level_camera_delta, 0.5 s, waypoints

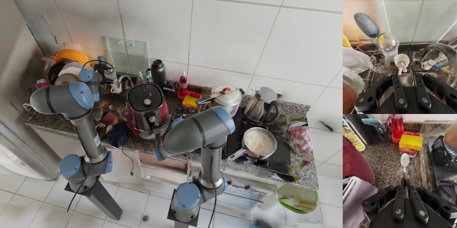R 68 1158 810, 12 78 61, 98 0 -19, 12. L -451 1059 1105, 16 76 62, 97 0 -25, 38. Camera 1227, 0 79 61, 100 0 0

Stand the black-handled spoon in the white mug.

R500500500500500500488 L495346467492500502501
